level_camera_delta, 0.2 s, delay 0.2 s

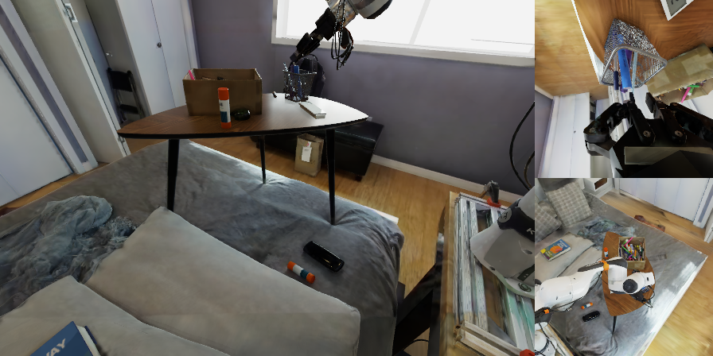R 105 94 892, -66 72 21, -44 -15 -88, 24. Camera 241, 2 58 81, 100 -3 0

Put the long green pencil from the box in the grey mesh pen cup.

R471466467513473487499
